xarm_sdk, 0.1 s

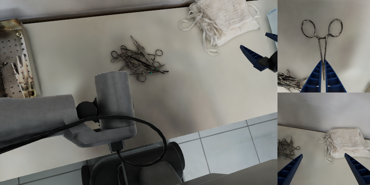R 338 -316 225, 79 22 -58, 25 -97 -3, 101. L 258 137 54, 8 -1 -100, -3 100 -1, 7. Camera 191 172 703, 14 -22 -97, -23 -96 18
right.set_servo_cartesian([337.7, -315.7, 224.9, -177.3, -54.8, 12.1])
right.set_gripper_position(850)
left.set_servo_cartesian([257.5, 136.7, 54.2, -179.3, 4.5, -178.5])
left.set_gripper_position(58)

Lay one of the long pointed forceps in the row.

left.set_servo_cartesian([243.6, 142.8, 23.1, -179.7, 4.1, -181.0])
left.set_gripper_position(0)
